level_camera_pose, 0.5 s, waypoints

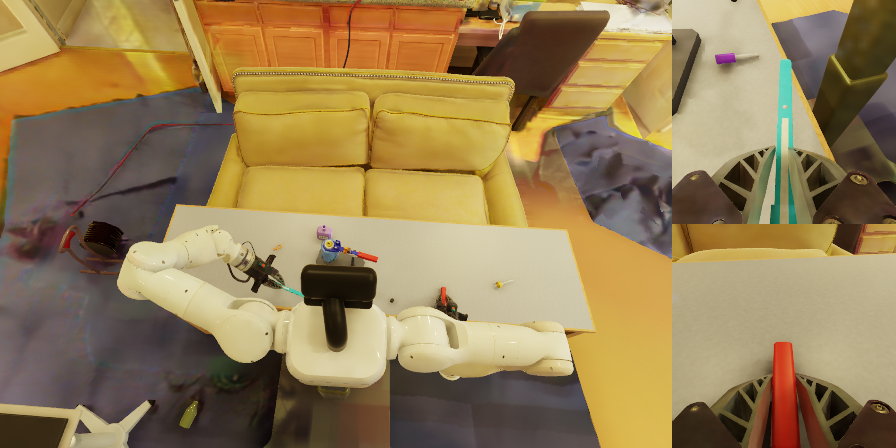R 409 1282 391, 17 50 85, 98 0 -19, 15. L -206 1216 418, 64 72 -26, -38 0 -93, 12. Camera 1500, 0 87 49, 100 0 0
R602820348517550585598500481015 L448804354564572474462500407012

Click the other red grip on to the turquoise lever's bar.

R590805355498563577597482517000 L463794357566575510514500401000
